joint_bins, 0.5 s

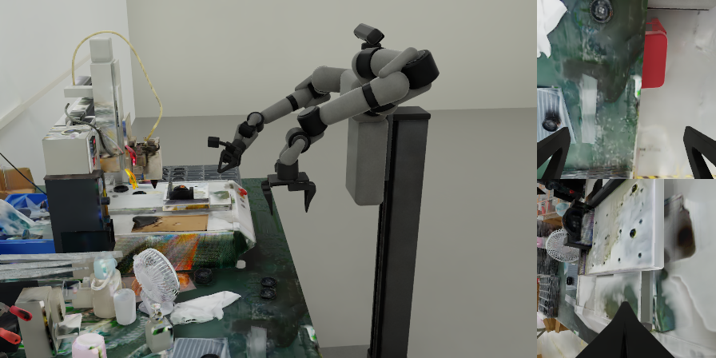R joints -3 77 -18 -114 111 28 -10, 452 -223 227, 56 66 -50, 4 -62 -79, 0. L joints -65 101 -75 -129 -1 19 -64, 280 357 313, -4 2 -100, -100 -4 4, 89. Camera 472 1804 931, -9 -94 -34, -100 9 0

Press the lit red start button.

148 203 112 94 107 67 118 0 128 128 128 128 128 128 128 253
